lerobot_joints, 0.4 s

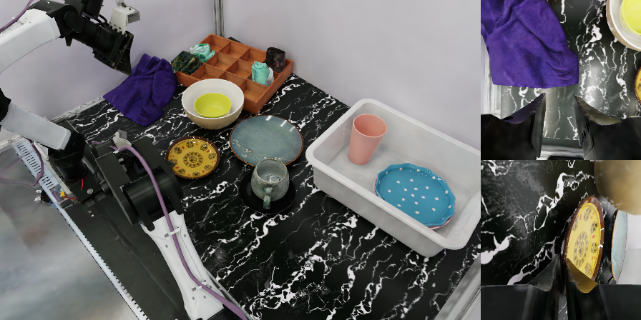R joints 83 131 77 10 50 -29, 205 157 22, 82 35 -44, 54 -22 82, 4. L joints 23 61 59 -48 11 13, 257 387 201, 66 7 -75, 10 -99 0, 30. Camera -109 -472 823, 45 48 -76, 73 -68 0
{"right_j1.pos": 82.6, "right_j2.pos": 130.7, "right_j3.pos": 76.8, "right_j4.pos": 9.8, "right_j5.pos": 50.0, "right_j6.pos": -28.6, "right_grip.pos": 4, "left_j1.pos": 22.8, "left_j2.pos": 61.2, "left_j3.pos": 58.9, "left_j4.pos": -47.8, "left_j5.pos": 10.8, "left_j6.pos": 12.7, "left_grip.pos": 36}

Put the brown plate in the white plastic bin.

{"right_j1.pos": 82.3, "right_j2.pos": 126.3, "right_j3.pos": 77.3, "right_j4.pos": 5.7, "right_j5.pos": 51.7, "right_j6.pos": -27.9, "right_grip.pos": 0, "left_j1.pos": 22.8, "left_j2.pos": 61.2, "left_j3.pos": 58.9, "left_j4.pos": -47.8, "left_j5.pos": 10.8, "left_j6.pos": 12.7, "left_grip.pos": 35}
